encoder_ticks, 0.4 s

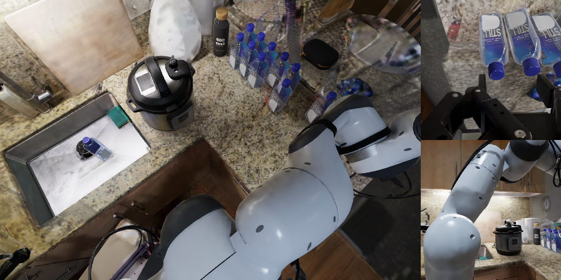R joints -13 28 -17 -88 20 143 -13, 725 -361 413, 46 -18 -87, 42 91 4, 60. Camera 235 -37 1068, 35 18 -92, 45 -89 0
1903,2371,1849,1051,2276,3670,1896,60

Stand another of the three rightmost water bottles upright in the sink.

1890,2498,1843,1205,2265,3646,1936,60
